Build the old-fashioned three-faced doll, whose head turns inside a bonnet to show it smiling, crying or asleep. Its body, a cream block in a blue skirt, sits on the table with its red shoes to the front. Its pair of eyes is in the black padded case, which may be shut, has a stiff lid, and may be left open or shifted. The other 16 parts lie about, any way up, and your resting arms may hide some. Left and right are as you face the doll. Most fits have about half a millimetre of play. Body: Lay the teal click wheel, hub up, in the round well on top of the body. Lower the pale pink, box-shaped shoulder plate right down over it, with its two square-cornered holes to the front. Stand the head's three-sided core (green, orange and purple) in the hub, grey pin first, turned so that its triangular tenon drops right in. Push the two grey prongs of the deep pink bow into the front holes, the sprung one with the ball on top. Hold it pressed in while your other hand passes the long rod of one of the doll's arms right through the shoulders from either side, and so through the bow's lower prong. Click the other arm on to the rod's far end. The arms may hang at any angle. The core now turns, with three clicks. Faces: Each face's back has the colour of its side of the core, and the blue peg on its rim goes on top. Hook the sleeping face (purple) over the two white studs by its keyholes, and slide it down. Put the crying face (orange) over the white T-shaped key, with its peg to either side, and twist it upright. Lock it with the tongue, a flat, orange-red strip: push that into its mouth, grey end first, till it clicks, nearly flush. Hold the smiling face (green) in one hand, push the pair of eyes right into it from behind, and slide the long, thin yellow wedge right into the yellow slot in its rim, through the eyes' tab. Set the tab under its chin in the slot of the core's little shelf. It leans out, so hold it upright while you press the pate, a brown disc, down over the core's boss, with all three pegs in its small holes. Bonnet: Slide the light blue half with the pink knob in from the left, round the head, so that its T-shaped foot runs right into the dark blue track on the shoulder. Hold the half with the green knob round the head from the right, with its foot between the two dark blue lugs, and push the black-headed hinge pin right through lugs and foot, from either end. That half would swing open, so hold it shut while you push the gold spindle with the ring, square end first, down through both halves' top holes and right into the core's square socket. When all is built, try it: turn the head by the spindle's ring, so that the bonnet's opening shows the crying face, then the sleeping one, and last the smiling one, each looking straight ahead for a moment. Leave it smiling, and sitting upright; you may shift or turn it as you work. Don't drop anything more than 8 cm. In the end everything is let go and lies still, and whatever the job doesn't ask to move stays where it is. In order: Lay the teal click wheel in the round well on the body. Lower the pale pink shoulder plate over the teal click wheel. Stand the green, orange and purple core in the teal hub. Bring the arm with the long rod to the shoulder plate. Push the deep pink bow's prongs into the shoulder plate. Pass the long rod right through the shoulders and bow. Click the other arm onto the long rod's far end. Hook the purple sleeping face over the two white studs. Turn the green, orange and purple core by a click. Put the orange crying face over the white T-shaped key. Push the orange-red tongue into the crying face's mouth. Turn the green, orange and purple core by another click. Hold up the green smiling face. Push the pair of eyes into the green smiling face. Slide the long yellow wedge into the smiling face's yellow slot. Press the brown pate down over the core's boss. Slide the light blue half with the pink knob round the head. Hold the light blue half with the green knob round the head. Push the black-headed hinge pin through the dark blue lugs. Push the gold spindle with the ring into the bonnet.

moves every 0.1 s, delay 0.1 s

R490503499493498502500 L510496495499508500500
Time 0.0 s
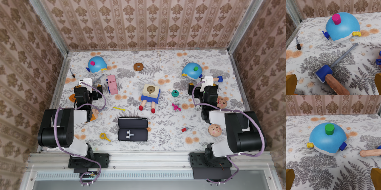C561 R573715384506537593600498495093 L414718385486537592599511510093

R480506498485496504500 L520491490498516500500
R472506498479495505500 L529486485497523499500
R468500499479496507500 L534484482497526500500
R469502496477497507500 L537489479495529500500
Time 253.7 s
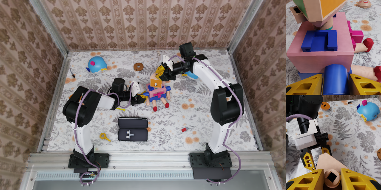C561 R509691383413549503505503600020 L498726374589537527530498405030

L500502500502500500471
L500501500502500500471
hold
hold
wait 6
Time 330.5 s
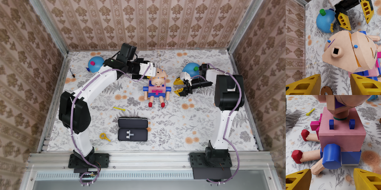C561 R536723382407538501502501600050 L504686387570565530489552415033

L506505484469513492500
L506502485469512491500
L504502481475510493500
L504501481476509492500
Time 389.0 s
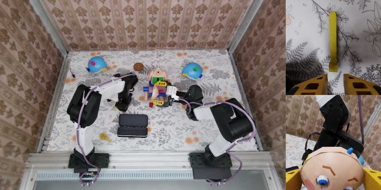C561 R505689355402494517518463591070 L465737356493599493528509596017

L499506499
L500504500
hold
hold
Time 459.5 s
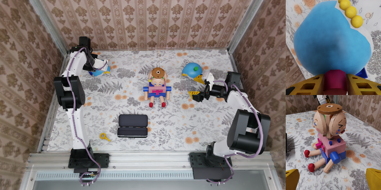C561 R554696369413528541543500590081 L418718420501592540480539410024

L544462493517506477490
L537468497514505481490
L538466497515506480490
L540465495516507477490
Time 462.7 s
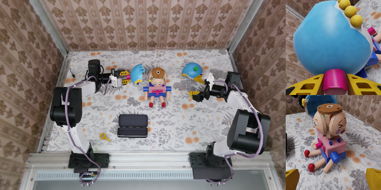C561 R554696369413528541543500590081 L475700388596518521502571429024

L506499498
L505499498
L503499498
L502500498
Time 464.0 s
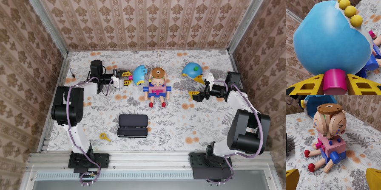C561 R554696369413528541543500590081 L479701387597517518501571430024

L514504504
L511501507501496501490
L510500509501495501490
L508501509501495502490
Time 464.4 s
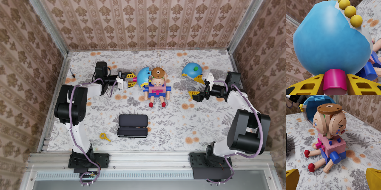C561 R554696369413528541543500590081 L485702385598516515499570429024

L507501509501495502490
L506500510501495502490
L506500510502495501490
L507500511502495501490
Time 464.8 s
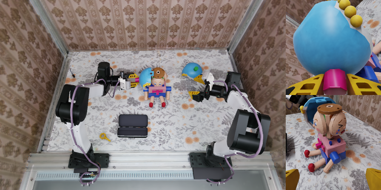C561 R554696369413528541543500590081 L487703385598516515499570428024

L505498511502495501490
L502497511502495501490
L499496511503495501490
L499496511503495501490
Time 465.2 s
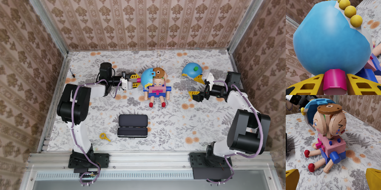C561 R554696369413528541543500590081 L489704385598516515499569428024

L499497511503495501490
L498497510503495501490
L499497509502496501490
L499497507502497501490
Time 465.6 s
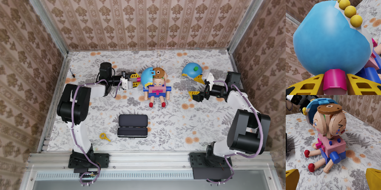C561 R554696369413528541543500590081 L489704386597517517500570428024

L499497505
L500496503
L500496502
L500496502
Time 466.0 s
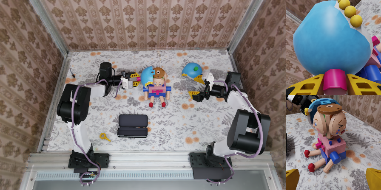C561 R554696369413528541543500590081 L489704387597517519502570429024

L500497501
L500498500
hold
hold
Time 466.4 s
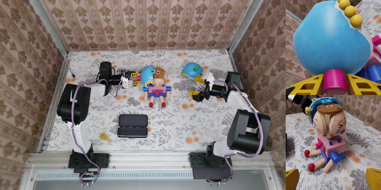C561 R554696369413528541543500590081 L489703388596517520502571430024

hold
L500499498
L501499498
L501499498
L502499498
L503499498
L504499498
L503499498
L503499499
L502499499
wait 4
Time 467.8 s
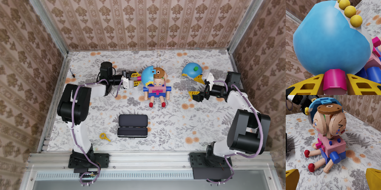C561 R554696369413528541543500590081 L490703387597517519501571430024

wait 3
L501498500
L502498500
L503498500
L503498500
L505498500
L505498500
L506498500
L507499500
L508499500
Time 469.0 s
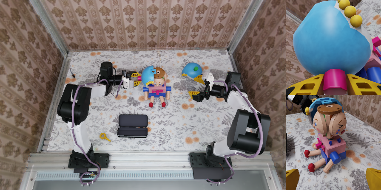C561 R554696369413528541543500590081 L490703387596517520502571429024

L508499499
L504500500
hold
hold
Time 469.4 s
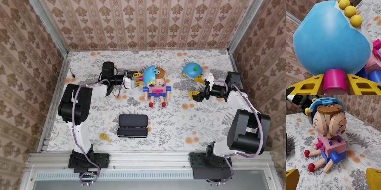C561 R554696369413528541543500590081 L492703387596518520501571430024

hold
L503500501
L505500501
L507500501
L508500501
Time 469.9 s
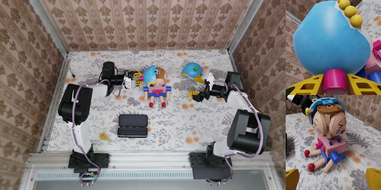C561 R554696369413528541543500590081 L493703387596518520501571429024

L509501501
L509501501
L510501501
L510501501
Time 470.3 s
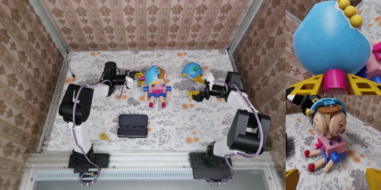C561 R554696369413528541543500590081 L495703387596518521502571429024

L507501501
L505501501
L503501501
L503501501
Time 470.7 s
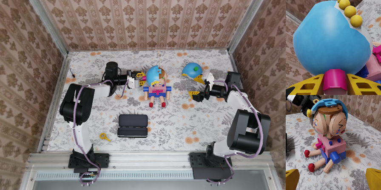C561 R554696369413528541543500590081 L496703387596519521502570429024

L503501501
L503501501
L502501501
L503501501
L503500500
L503500500
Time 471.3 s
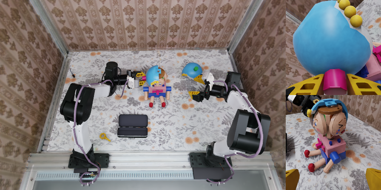C561 R554696369413528541543500590081 L496703387596518520502570429024

L503500500
L503500500
L502500500
R501504508498501493500 L500501501
R502507515496502485500 L498501502
R504509523495503478500 L498501501501500500514
R505514526494503474500 L498501501501500500511
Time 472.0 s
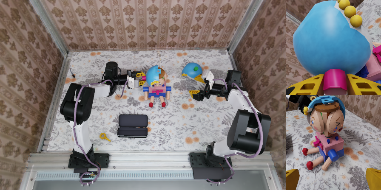C561 R555695371416534543545498589081 L496703387596518520502570429024

R506523524492503473500 L499501501501500500510
R508527523491503471500 L497504500
R509526523491503471500 L489505499
R510524524492502470500 L482504497
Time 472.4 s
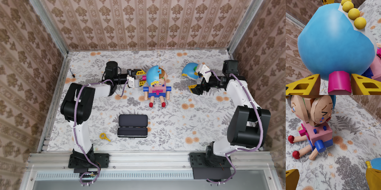C561 R556697379428555543545490589081 L497701388597516520502572431035

R511523523493501470500 L471502494
R512524522493501469500 L461501491
R512524521493500469500 L453501490495497502500
R512523521493499469500 L451500488493494503500
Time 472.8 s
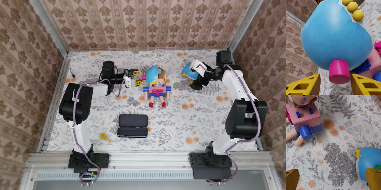C561 R557700385444572541543483589081 L493702389597516520503572431035

R513522522494499469500 L456503489489490503500
R514522522494498469500 L459510491485486503500
R514522521494498468500 L460517494481482503500
R514521521494497468500 L458520499478478503500
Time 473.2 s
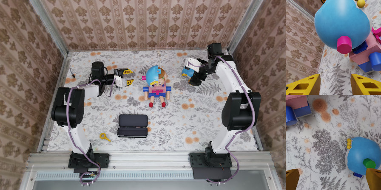C561 R559704393467587536535475590081 L478701389594518530509569428035

R514520520495497468500 L457519502478476503500
R515519519495496468500 L456518503478474502500
R516519519495496467461 L456519503478474501500
R516518520495496467461 L455520502478473500500
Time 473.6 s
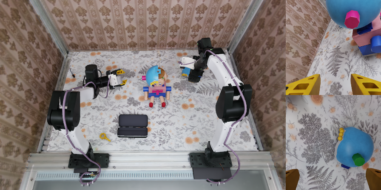C561 R561707399491594533524470592072 L467704392586525545524558422035

R515518520495496467479 L455520503478473499500
R515517520495495467500 L455520501479472499500
R516517519495495467500 L455520501480472498500
R516516519495494467500 L454520500481471498500
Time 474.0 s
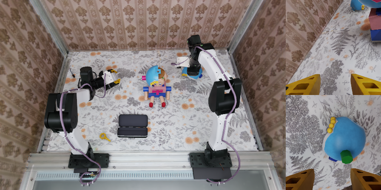C561 R563709406514594532511467594043 L456708396574532560544545422035

R516515518495494466500 L453520501482471497500
R515514519495494466500 L453519500482471497500
R513512513496496473500 L453518500483471496500
R510510506497497481500 L453518499484470496500
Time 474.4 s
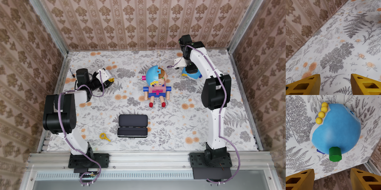C561 R565712412536588531497467594043 L445712399558538572564533430035

R509507501497499487500 L452519498485470496500
R507506501498499490500 L452519497485470496500
R505507501498499492500 L451519497486469495500
R503508501498499493500 L451521497487469495500
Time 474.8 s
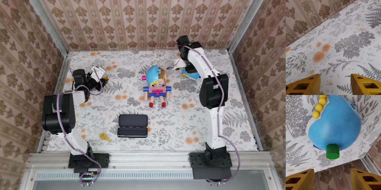C561 R567712413542585531494468595043 L435715402543543579579525444035

R502508501498499494500 L451522497487469495500
R500508501498499496500 L450524498488468495500
R500506501 L449526498488468494500
L449526500489468494500
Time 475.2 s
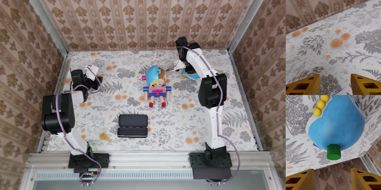C561 R568714413547583530491471595043 L422718404522548585593515468035

R500498501 L448521501491467495495
R500498501 L448516503494467496495
R500498501 L448515503495467496500
R500498501 L446516502495467496500
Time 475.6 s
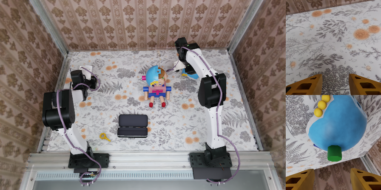C561 R568715413547583530490471595043 L411724406502553585599507493030

R500498501 L445515502497467496500
R500498501 L446513502498466496500
L449513500498468497500
L453511498498471498500
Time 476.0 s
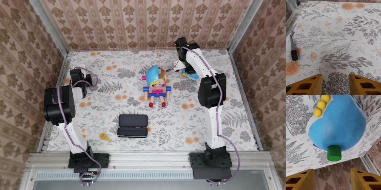C561 R568714413547583530490471595043 L399728409482555581598502521030

L458510495498475499500
L467509492497481499500
L471510491497483500500
L473510490497485500500
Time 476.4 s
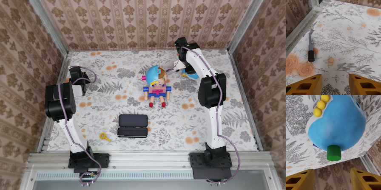C561 R568714413547583530490471595043 L391730411468554578592499539030

L474510490496485500500
L474510490496486501500
L475508491496487501500
L475510490496487501500
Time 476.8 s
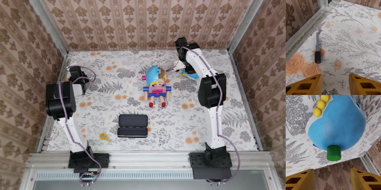C561 R568714413547583530490471595043 L388730412462554575588497547030

L476511489496487501500
L478511488495489501500
L481509488495491501500
L483507488495493501500
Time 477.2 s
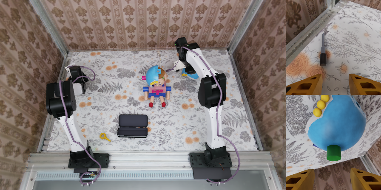C561 R568714413547583530490471595043 L385731413458554573585496552030

L485507488495494502500
L486508487494494502500
L486508487494494502500
L488507489495495501500
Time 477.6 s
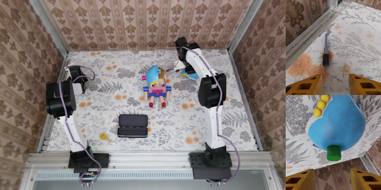C561 R568714413547583530490471595043 L384732412456554571584497554030

L492505492497497501500
L497502496
hold
hold
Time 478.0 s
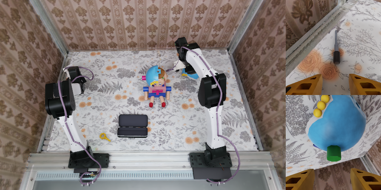C561 R568714413547583530490471595043 L381733410453556568582499558030

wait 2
R506506503 L499505506
R512513506500501500500 L496510512
R511514506 L496509512
R513519506 L494507514
R513524505 L492503514
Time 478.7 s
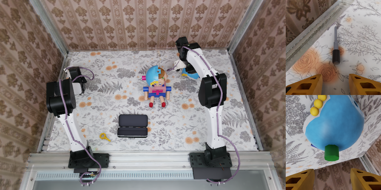C561 R568714414546583531490470595043 L381736411453558567582500558030

R510525504 L493500514
R509527503 L494502512
R508527503 L496501512
R509530503497501499500 L496501513502502500500
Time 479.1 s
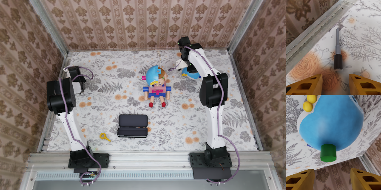C561 R571716416546583532491468594043 L378739413452558566581500559030

R508528502497501499500 L497499511502502500500
R508528501496501499500 L497500510502502500500
R508528500496501499500 L497500510502503500500
R508528501496500499500 L497502512502503500500
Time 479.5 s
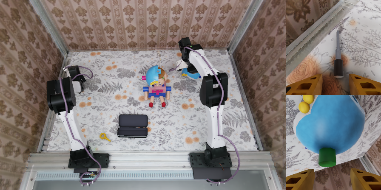C561 R572718417546582532491468594043 L377739415451557566580500559030

R509529501496501499500 L497502512502503500500
R508527500496501499500 L499500511502503500500
R507526499496501499500 L501500509502504500500
R505523498497500500500 L501500507501504500500
